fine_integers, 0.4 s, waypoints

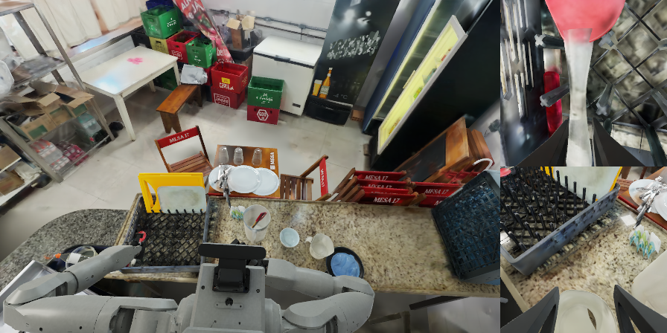R 356 29 271, 58 57 -58, 73 -68 7, 51. L 353 608 91, 17 31 -94, 7 -95 -30, 22. Camera -52 -39 1439, 64 1 -77, 5 -100 3
35564,2926,27102,-23166,-10597,-12338,5114,35283,60823,9058,-28155,-584,-2541,2176

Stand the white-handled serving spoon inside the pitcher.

42337,3846,37684,-22841,-6601,-14308,5180,37364,56718,15463,-28790,782,-5795,0
